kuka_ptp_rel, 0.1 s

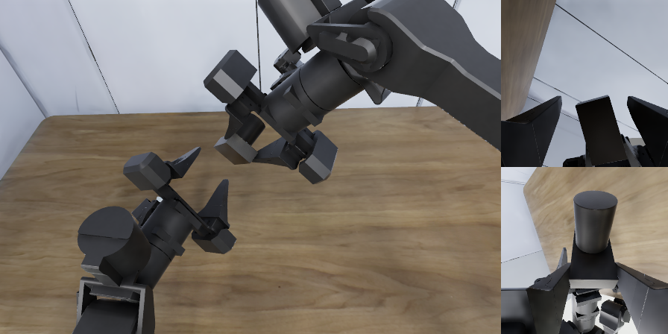R joints 46 104 120 -67 -17 72, 269 111 232, 19 64 -75, -26 -70 -66, 39. L joints -7 33 16 20 17 -123, 275 166 173, 91 -40 5, 18 50 85, 67. Camera -62 65 551, 67 8 -74, 4 -100 -6

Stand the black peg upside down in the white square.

R: GRIP(0.0)
L: PTP_REL {A1 -0.15, A2 0.37, A3 -0.65, A4 1.90, A5 0.31, A6 -1.54}
L: GRIP(66.4)
